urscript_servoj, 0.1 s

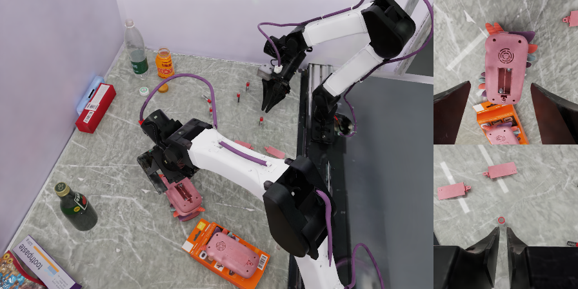R joints -28 68 29 -50 -57 -88, 191 -266 72, 40 74 -54, 88 -48 0, 12. L joints -31 117 99 -47 4 9, 393 61 114, 33 -28 -90, -66 -75 -1, 85. Camera 216 461 850, 10 -58 -81, -98 -19 1
servoj([-0.4860, 1.1823, 0.5001, -0.8666, -0.9941, -1.5390]) # right
rq_move(221) # right
servoj([-0.5418, 2.0498, 1.7273, -0.8203, 0.0659, 0.1651]) # left
rq_move(2) # left

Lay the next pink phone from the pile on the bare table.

rq_move(223) # right
servoj([-0.5447, 2.0503, 1.7320, -0.8402, 0.0889, 0.1888]) # left
rq_move(1) # left
